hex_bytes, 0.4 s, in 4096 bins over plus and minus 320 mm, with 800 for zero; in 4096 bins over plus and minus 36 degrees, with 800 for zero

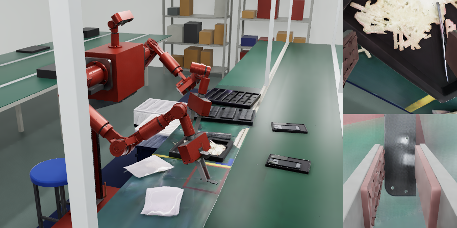R 141 791 1408, 34 91 -22, -53 -1 -85, 19. L 107 744 1823, -23 97 -10, 38 -1 -93, 57. Camera 841, 0 34 94, 100 0 0

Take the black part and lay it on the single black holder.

82D7FE7AC800800800FFF80080080080080080068D
